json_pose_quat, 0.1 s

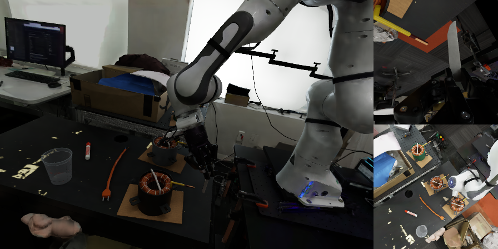R 334 95 172, -51 38 -77, -70 -71 11, 19. Camera 406 577 572, 6 -90 -44, -98 -14 16
{"arm": {"position": [0.334, 0.095, 0.172], "rotation": [0.078, -0.863, 0.375, 0.331], "gripper": 0.019}}

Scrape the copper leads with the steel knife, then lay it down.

{"arm": {"position": [0.335, 0.093, 0.171], "rotation": [0.077, -0.863, 0.378, 0.327], "gripper": 0.000}}
